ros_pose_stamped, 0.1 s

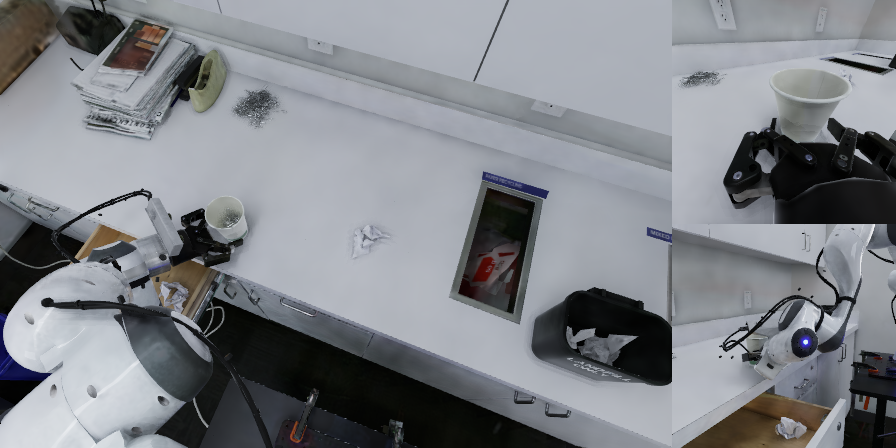R 510 404 32, 75 -57 -33, -60 -80 2, 88. Camera 220 33 867, 41 15 -90, 33 -95 -1
pose: {position: {x: 0.5101, y: 0.4037, z: 0.0316}, orientation: {x: 0.775, y: -0.251, z: 0.548, w: 0.189}}
gripper: {position: 0.0881}

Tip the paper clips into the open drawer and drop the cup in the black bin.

pose: {position: {x: 0.5205, y: 0.4017, z: 0.0247}, orientation: {x: 0.782, y: -0.245, z: 0.547, w: 0.170}}
gripper: {position: 0.0879}
